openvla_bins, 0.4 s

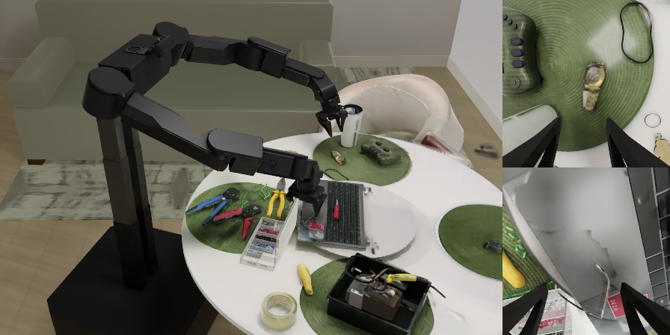R 182 140 1882, 6 83 56, 85 25 -46, 74. L 326 -139 2198, 29 88 37, -87 41 -28, 46. Camera 1244, 0 -83 -56

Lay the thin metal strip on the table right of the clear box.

129 131 129 128 128 128 192 128 128 128 128 128 128 122
